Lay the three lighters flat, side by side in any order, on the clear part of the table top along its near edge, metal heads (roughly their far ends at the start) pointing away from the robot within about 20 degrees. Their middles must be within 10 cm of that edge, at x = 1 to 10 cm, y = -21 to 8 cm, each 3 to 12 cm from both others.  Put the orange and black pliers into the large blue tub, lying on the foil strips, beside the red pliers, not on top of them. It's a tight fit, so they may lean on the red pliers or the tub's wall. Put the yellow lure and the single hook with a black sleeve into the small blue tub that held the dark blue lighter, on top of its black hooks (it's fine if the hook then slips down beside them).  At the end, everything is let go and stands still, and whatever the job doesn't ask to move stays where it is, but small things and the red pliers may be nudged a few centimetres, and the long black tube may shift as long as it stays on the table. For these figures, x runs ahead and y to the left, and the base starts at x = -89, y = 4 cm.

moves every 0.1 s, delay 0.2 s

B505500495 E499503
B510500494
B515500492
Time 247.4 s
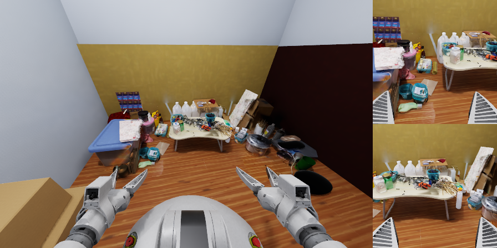C533 R573611326501535594600499499119e551562164 L441614325499536593600500501119e441560163 E500533

B519501491
B521501490
B522501490
B522501490
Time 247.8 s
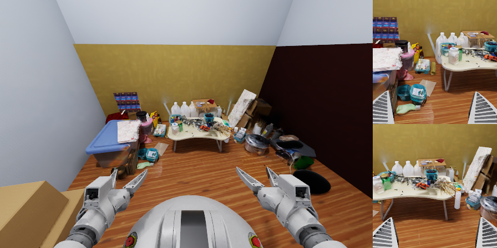C533 R573611326501535594600499499119e551562164 L441614325499536593600500501119e441560163 E500533

B522501490
B522501490
B522501490
B522501490
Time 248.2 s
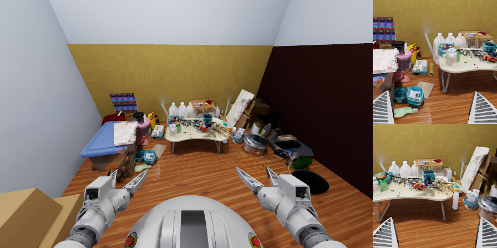C534 R572611329501535594600499499119e549562167 L440615329500536593600500500119e439560166 E500533

B522501490
B522501490
B522501490
B522501490
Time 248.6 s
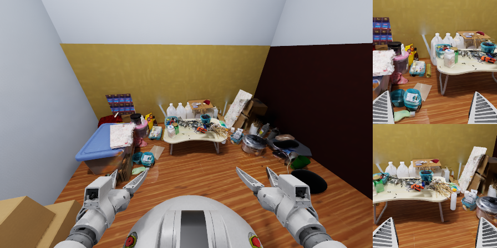C533 R572613326501535594600499499119e550565164 L440617325499536593600500501119e440562162 E500533

B522501490
B523500490
B523500490
B523500490
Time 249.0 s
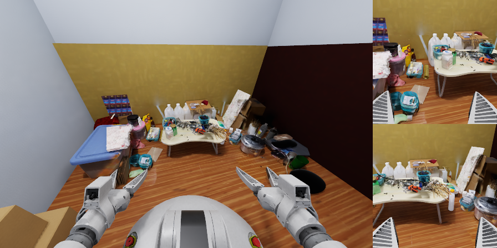C533 R574610327501535594600499500119e553561165 L442614326499536593600500501119e443559163 E500533

B522500490
B522500491
B522500491
B522499490
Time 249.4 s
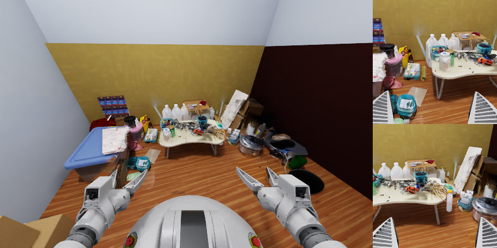C533 R572608329501535594600499500119e551559167 L440612328499536593600500501119e441557165 E500533

B522499490
B522499490
B522499490
B522499490
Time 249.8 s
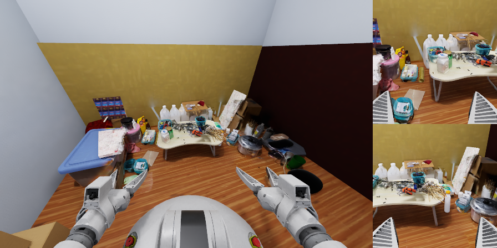C533 R573610329501535594600499499119e552561167 L441614328499536593600500501119e442559166 E500533

B522499490
B523499490
B523500490
B523500490
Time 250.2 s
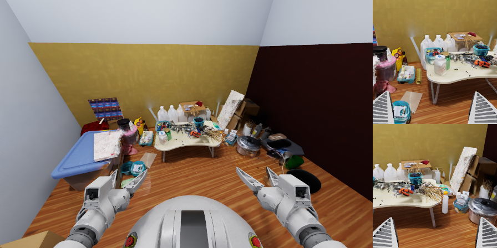C533 R570609329501535594600499499119e548560168 L438613329499536593600500501119e438558167 E500533

B523500490
B522500490
B522499490
B522499490
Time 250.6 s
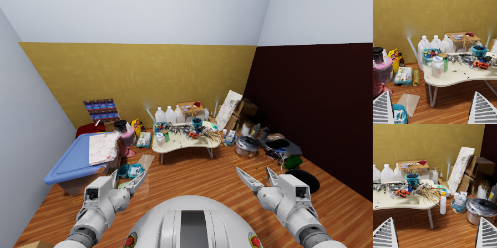C534 R573611329501535594600499499119e551563167 L441615328499536593600500501119e441561166 E500533

B522499490
B522499491
B522499491
B522500490
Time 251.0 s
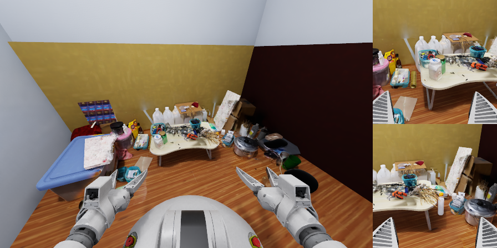C534 R571608332501535594600499499119e549559171 L439612332499536593600500501119e439557169 E500533

B522500490
B523500490
B523500490
B523499490
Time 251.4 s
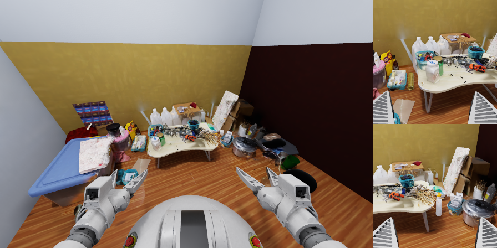C533 R572610327501535594600499499119e549561165 L440614326499536593600500501119e439559164 E500533

B523499490
B522499490
B522499490
B522500490
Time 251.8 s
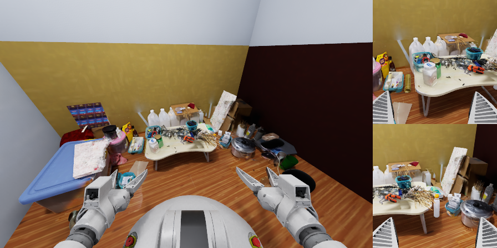C532 R570609329501535594600499499119e547560167 L438613329499536593600500501119e437558166 E500533

B522500490
B522500490
B522500490
B523499490
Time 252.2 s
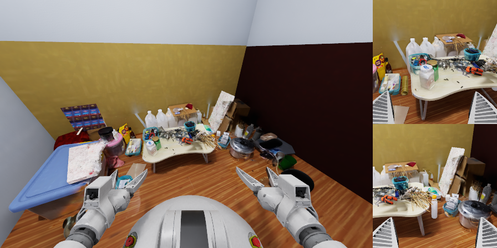C533 R573609329500535594600499500119e552561167 L441613327498536593600500502119e442558165 E500533

B523499490
B523499490
B523500491
B522500491
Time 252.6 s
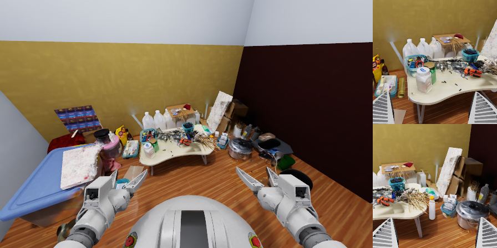C533 R569613324501535594600499499119e547564163 L437617324499536593600500501119e437562161 E500533

B522500490
B522500490
B522500490
B522500490
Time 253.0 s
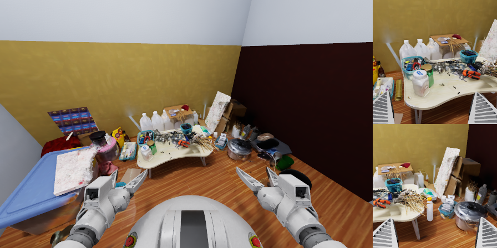C534 R574614329501535594600499499119e551565167 L442618328499536593600500501119e441563166 E500533

B523499490
B523499490
B523499490
B523500490
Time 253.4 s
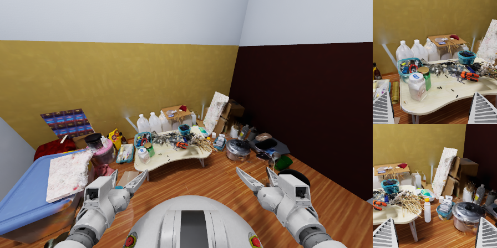C533 R574610329501535594600499499119e553561167 L442614327499536593600500501119e443559165 E500533

B522500490
B522500490
B522500490
B522500490
